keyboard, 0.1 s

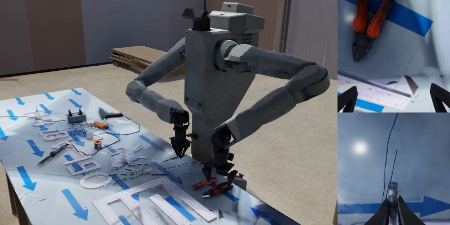R 58 804 1558, 0 100 0, 54 0 -84, 10. L 213 778 1258, 0 100 0, 85 0 -53, 89. Base. Head 0 54. Camera 877, 0 34 94, 100 0 0

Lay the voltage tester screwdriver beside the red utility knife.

R> d10 r2 s10 x10
